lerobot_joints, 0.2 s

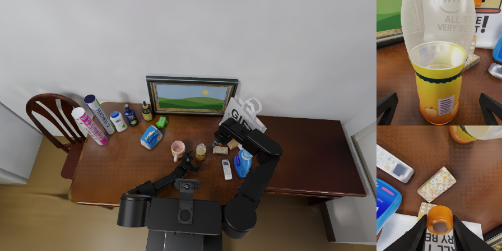R joints -78 31 88 -77 5 82 5, 481 -199 176, 2 1 -100, 70 71 2, 31. L joints 14 -16 -58 84 23 13 1, 408 -51 74, 75 -64 -17, -65 -76 0, 99. Camera -87 -4 1350, 50 2 -87, 6 -100 1
{"right_j1.pos": -77.6, "right_j2.pos": 31.3, "right_j3.pos": 88.3, "right_j4.pos": -77.1, "right_j5.pos": 5.1, "right_j6.pos": 81.7, "right_j7.pos": 4.6, "right_grip.pos": 31, "left_j1.pos": 14.2, "left_j2.pos": -16.2, "left_j3.pos": -58.4, "left_j4.pos": 84.5, "left_j5.pos": 23.2, "left_j6.pos": 13.1, "left_j7.pos": 1.0, "left_grip.pos": 99}

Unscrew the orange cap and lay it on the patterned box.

{"right_j1.pos": -77.1, "right_j2.pos": 30.2, "right_j3.pos": 96.5, "right_j4.pos": -73.7, "right_j5.pos": 12.6, "right_j6.pos": 74.2, "right_j7.pos": -4.7, "right_grip.pos": 0, "left_j1.pos": 10.7, "left_j2.pos": -19.9, "left_j3.pos": -58.5, "left_j4.pos": 90.5, "left_j5.pos": 22.2, "left_j6.pos": 14.7, "left_j7.pos": 0.6, "left_grip.pos": 100}
